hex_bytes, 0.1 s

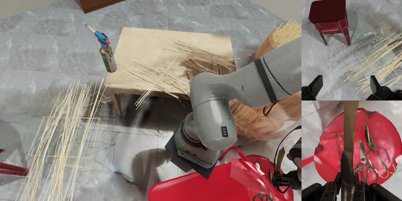R 608 873 56, -1 100 1, 89 1 -46, 27. L -497 418 -85, -38 88 29, 61 0 79, 88. Camera 1219, 0 86 50, 100 0 0

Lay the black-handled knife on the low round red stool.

7B07FA95C7FA7F58E7FFB800800800800800800007
